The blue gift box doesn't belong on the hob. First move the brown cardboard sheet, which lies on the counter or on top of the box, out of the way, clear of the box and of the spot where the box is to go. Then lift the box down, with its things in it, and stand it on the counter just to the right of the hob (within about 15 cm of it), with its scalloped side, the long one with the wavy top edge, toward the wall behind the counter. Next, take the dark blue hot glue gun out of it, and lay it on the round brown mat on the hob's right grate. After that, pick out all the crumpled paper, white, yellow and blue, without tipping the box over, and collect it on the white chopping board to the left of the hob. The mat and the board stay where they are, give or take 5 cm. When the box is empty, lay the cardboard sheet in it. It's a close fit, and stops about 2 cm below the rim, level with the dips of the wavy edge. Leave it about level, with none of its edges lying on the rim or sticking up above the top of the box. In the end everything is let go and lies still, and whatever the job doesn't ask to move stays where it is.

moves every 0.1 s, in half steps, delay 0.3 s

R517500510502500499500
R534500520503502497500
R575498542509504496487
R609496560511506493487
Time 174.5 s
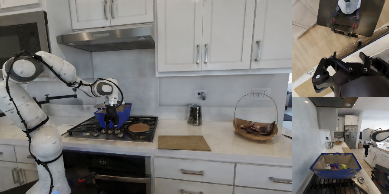C510 R438596475496597475429514569087e364495407

R644496578514506492478
R663498587514506492489
R674500595514506492478
R677502598514506492488
R679500600514506492479
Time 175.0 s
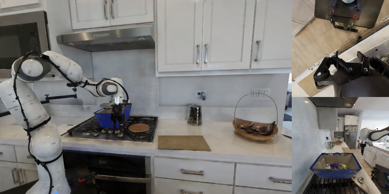C510 R451595483500599483431512572068e371494412

R679500600514506490488
R679498600514504490479
R679498600514504490489
R680498602516504490479
R682498601516504490488
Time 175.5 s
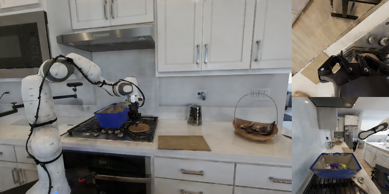C510 R480596499505600494436507577041e391496425

R679498600516504490479
R677498600516504490489
R658498591514504490484
R642496585514504492493
R610496566511502493491
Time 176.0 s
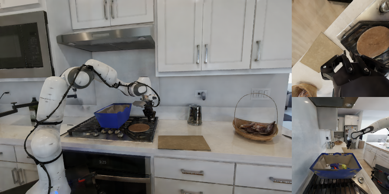C510 R509595515511599504440503580014e410505436

R586494552509502496500
R554494533
R532492520
R515490511
R508490506
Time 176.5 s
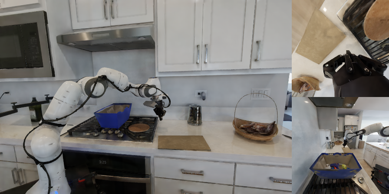C510 R530596527517598511443501582000e424517444

R503490503
R501490504
R501494504
R501496504
hold
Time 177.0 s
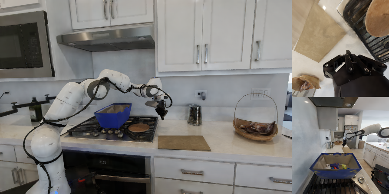C510 R532596528518598512443500582000e426520446

hold
hold
hold
hold
hold
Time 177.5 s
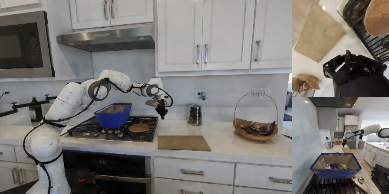C510 R533595529517598512443499582000e427521446

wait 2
R498516499
R494532500
R488570501
R485602504
R483622505
R483626505
R486612502
R490596501
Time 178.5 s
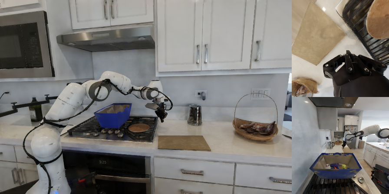C510 R531604529515598512442500581000e428522447

R494570500
R496552499
R498530499
R498514501
R498504501
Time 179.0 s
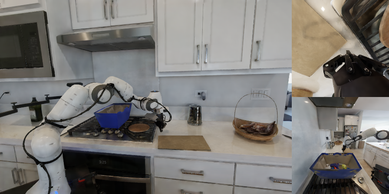C510 R529623530514598512441499581000e430526449

hold
R498506501500504494500
R498510501502506491500
R497514497500506492500
R497514495500506494500
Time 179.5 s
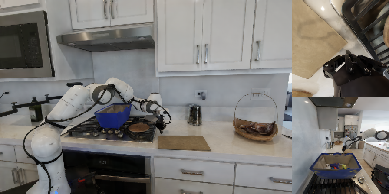C510 R529626530515598512441499581000e431527450

R497514495498504494500
R498512494498504494500
R498514494
R499514496
R499516496
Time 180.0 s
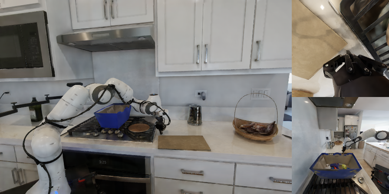C510 R529628530517598512442500582000e430527450

R501518498
R501518498
R501520498
R501524498
R499528498
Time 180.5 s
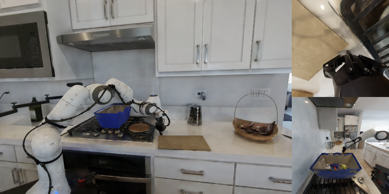C510 R529630530517598512443500582000e430527450

R499532496
R499536496
R497536497
R500500500500500500500
hold
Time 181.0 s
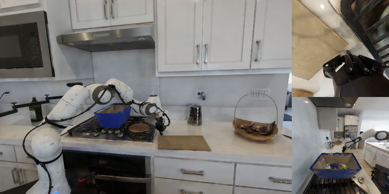C510 R529630530518598513443500582000e430527450

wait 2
R496500486
R495498472499500502500
R487498452
R479496435497498503500
R466496416
R455496406
R449496400
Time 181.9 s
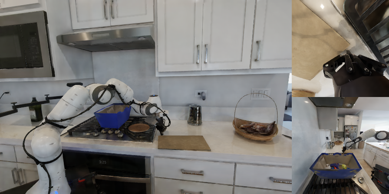C510 R530630528518598513444500583000e430526449

R445496399
R446494413
R450494426
R460472459
R472450487
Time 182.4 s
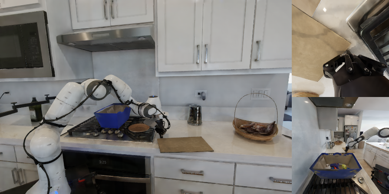C510 R527630513517598511443501582000e427519443

R478440495508502500500
R477438490511506503500
R469452454520520507514
R461462423529530509507
R457468389542544510513
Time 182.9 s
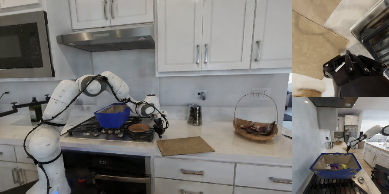C510 R525623508518598512444500583000e423513437

R450468366550552508500
R445468353551558505514
R439466346551560505507
R437464347549562506513
R438464349549562504507
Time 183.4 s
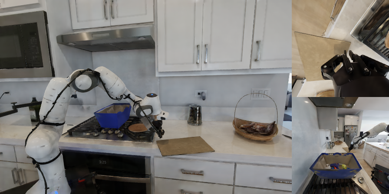C510 R523618495517594530466476591016e417506429

R440464348547562504515
R442466350547562504510
R441468354547560506515
R442468358550560508507
R446468374545554507511
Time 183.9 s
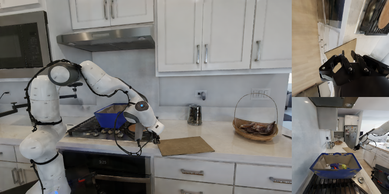C510 R517613468529580552505444583034e403498418

R450470389541548506505
R456476419532536504506
R462482442523526502500
R469490467515516500500
R475494484508508500500
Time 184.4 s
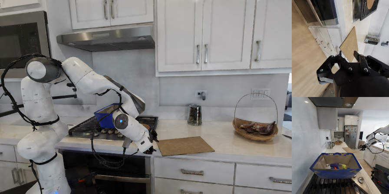C510 R512608444546565560534425556050e391495414

R480498493
R482500494
R483500492
R483500492
R485500491
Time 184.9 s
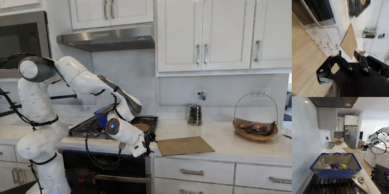C510 R509606439550561561539421547052e387494413

R488498495
R493498498
hold
hold
hold
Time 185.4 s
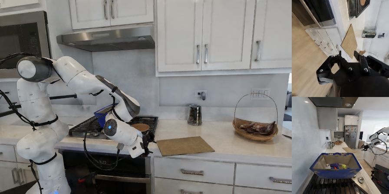C510 R507607438551561561539420546052e385494413

hold
hold
hold
hold
hold
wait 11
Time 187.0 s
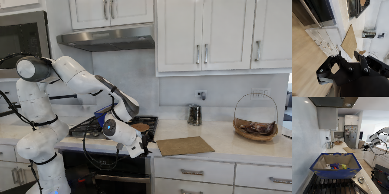C510 R507606438551560561539420546052e385494413

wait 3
R503510505505500497500
R507518511512500491500
R514540523525498479500
R520560530536498472500
R527582532544498464500
R531598531550500460500
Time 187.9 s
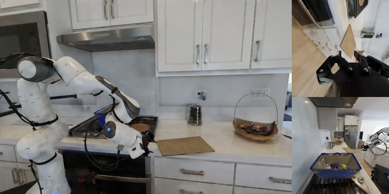C510 R508607440553556564536417543052e388495412

R533600531549500458500
R537596532548500461500
R544580532537500470500
R546564535529500476500
R550544547517498485500
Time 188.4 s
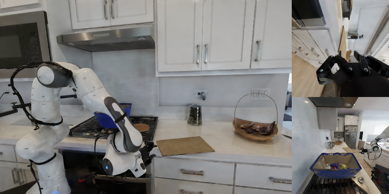C510 R511618449561521576513402516052e410502408

R552524557511498493500
R552510563505498497500
R549500568
R540500560
R532506552
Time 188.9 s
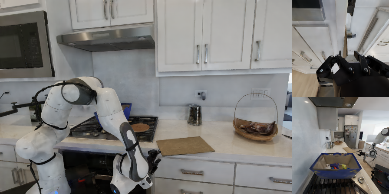C510 R520629456563501577501400501052e432516405

R519510534
R509510518497498505500
R503510510497498505500
R499510504498498507500
R497508505498498507460
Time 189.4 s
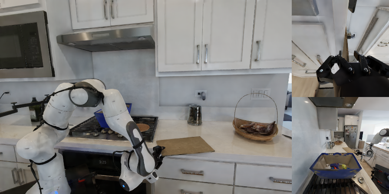C510 R527628465563498578498400499052e436519408

R497508505498498507460
R495506505499498504460
R496502507499498504461
R497500505501498504472
R499498502501500502482
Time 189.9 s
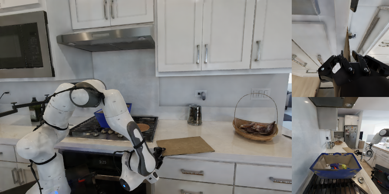C510 R527629465563500578499400500028e436520408

R500496500501500502492
R499494498500500500495
R499494498500500500495
R499496498500500500495
R498496499
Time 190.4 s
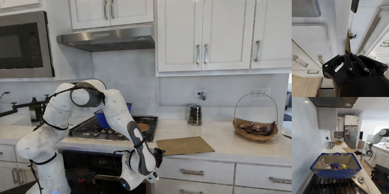C510 R527629466562500578501400500005e436520409

R498496499
R498496499
R498496499
hold
hold
hold
R496500499
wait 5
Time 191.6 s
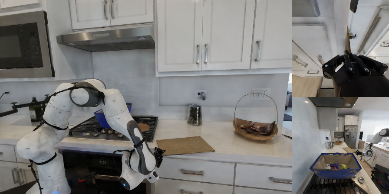C510 R527629465562501578501400500005e435519409

hold
R499478496
R497458495
R493424487
R487400481
R484384461495500505495
R477374444492500508495
R473366414485502512495
R471360388480502518495
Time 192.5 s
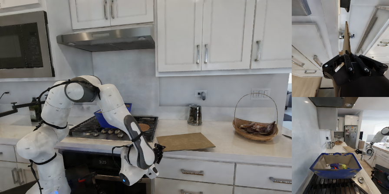C510 R527620464563500578500400500005e429513409

R468356370476504519495
R466354364475504521495
R458358364475506521495
R453366368475506521495
R442380375470506527495
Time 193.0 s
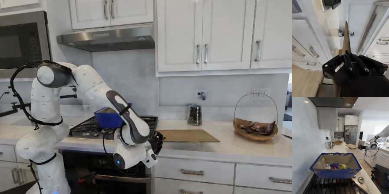C510 R525596447563513577509401510005e405499409

R436394382465506532495
R433410394455506543495
R433420404449506549495
R434428408443506552495
R435436410440508555495
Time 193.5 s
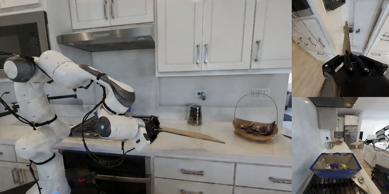C510 R515572422560538570526408529005e376494411

R432444412439508557495
R427450412441506559495
R428458405441506561495
R432462398441506561495
R438470390440508563495
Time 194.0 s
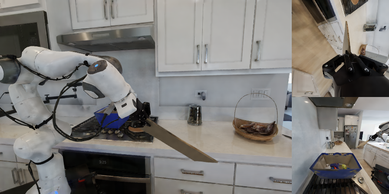C510 R500559404543578546553437557005e360495417

R447474386440508563495
R459482383443506567495
R469486380445506568495
R478494378448506569495
R485498374448506569495
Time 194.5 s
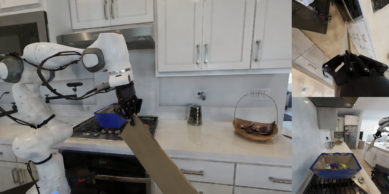C510 R482552384508600504571491570005e364495420

R493504370448506569495
R496508367448506569495
R499512364450506569495
R501518363450508569495
R502524365449508567495
